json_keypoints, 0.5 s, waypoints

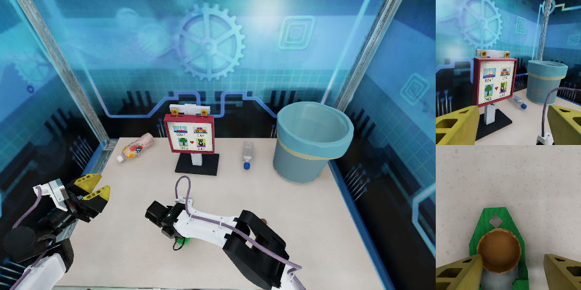R 277 72 32, 40 -1 -92, 1 -100 2, 50. L 275 276 318, 73 -65 22, -68 -73 12, 57. Camera -42 -63 807, 69 3 -72, 2 -100 -1
{"right": {"points": [228.6, 74.1, 142.3, 276.7, 107.2, 31.8, 277.0, 37.6, 33.1]}, "left": {"points": [187.6, 353.5, 292.4, 249.0, 247.6, 322.8, 301.5, 303.7, 313.9]}}

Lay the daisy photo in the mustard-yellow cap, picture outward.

{"right": {"points": [249.2, -0.4, 170.0, 288.0, 36.8, 56.3, 288.4, -38.2, 56.6]}, "left": {"points": [187.6, 353.5, 292.4, 248.9, 247.5, 322.8, 301.6, 303.8, 313.9]}}
